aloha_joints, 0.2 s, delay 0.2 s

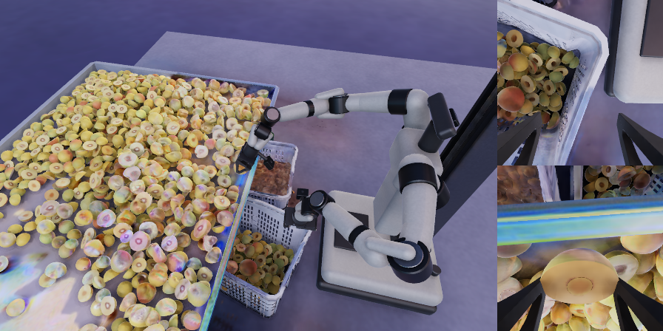R joints -62 16 -47 -68 -62 -47 -60, 597 -20 470, 40 7 -91, 3 100 9, 60. L joints -51 77 -62 -136 13 43 -57, 324 163 408, -8 -26 -96, -100 -4 9, 69. Camera 381 799 1399, 15 -66 -74, -97 -22 1
[-0.884, 1.338, -1.090, -2.367, 0.222, 0.756, -0.993, 0.77, -1.085, 0.275, -0.816, -1.194, -1.078, -0.817, -1.053, 0.66]

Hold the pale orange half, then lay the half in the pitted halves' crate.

[-0.860, 1.328, -0.995, -2.214, 0.497, 0.540, -1.008, 0.78, -1.068, 0.535, -0.809, -1.452, -0.781, -0.728, -1.033, 0.63]
